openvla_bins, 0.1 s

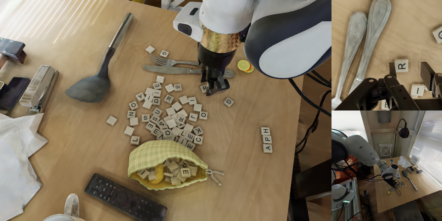R 106 -64 605, 2 46 89, 26 86 -44, 39. Camera 539, -1 -45 -89

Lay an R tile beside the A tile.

128 128 128 128 128 128 115
